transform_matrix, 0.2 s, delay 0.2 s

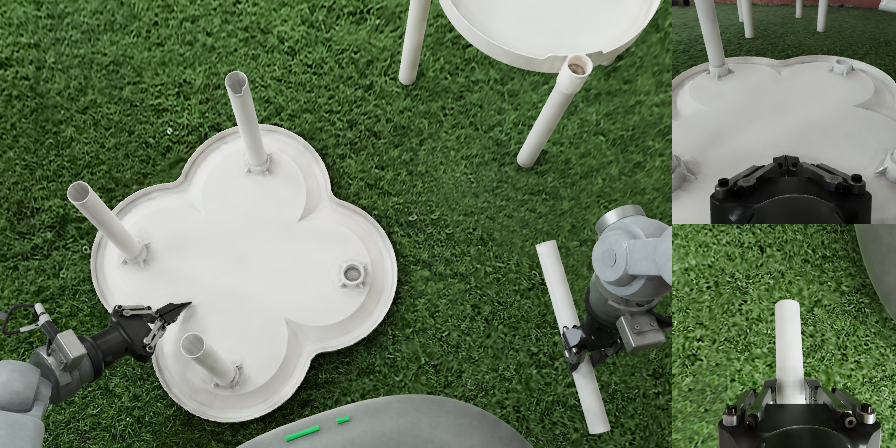R 187 -377 75, -28 5 -96, 4 100 4, 28. L 440 159 22, 34 -78 -53, -92 -40 -1, 0. Camera 119 8 1248, 30 -8 -95, -26 -96 0
right matrix: -0.958 0.039 -0.283 0.187 0.026 0.998 0.050 -0.377 0.284 0.041 -0.958 0.075; gripper: 0.028
left matrix: 0.207 -0.916 0.344 0.440 -0.487 -0.401 -0.776 0.159 0.849 -0.007 -0.529 0.022; gripper: 0.000

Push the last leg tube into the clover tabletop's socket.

right matrix: -0.990 -0.040 -0.138 0.208 -0.054 0.994 0.094 -0.342 0.134 0.100 -0.986 0.090; gripper: 0.000
